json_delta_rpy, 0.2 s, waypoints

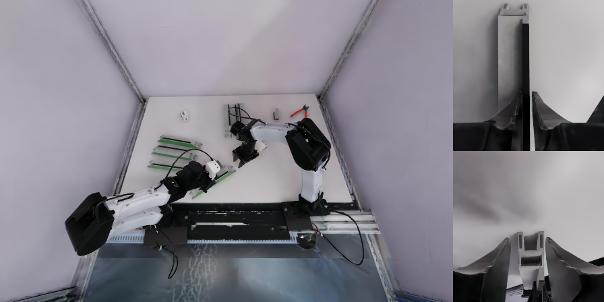R 246 -37 36, -5 7 -100, -87 -50 1, 37. L 153 90 55, 39 -68 -62, -87 -50 0, 7. Camera -145 29 852, 49 -1 -87, -7 -100 -3

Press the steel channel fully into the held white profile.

{"right": {"position": {"x": -2.3, "y": 3.0, "z": 9.1}, "rotation": {"roll": 0.0, "pitch": 0.1, "yaw": 0.1}, "grip": 0.00}, "left": {"position": {"x": 0.0, "y": -0.1, "z": 0.0}, "grip": 0.00}}
